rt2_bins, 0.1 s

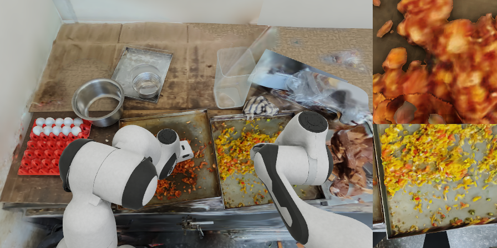R 330 -267 319, 1 1 -100, 0 -100 -1, 78. L 407 114 38, -1 1 -100, 36 -93 -1, 14. Camera 2 20 1164, 48 3 -88, 4 -100 -1

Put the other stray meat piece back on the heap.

0 128 128 128 128 128 128 0 128 128 128 128 128 128 214
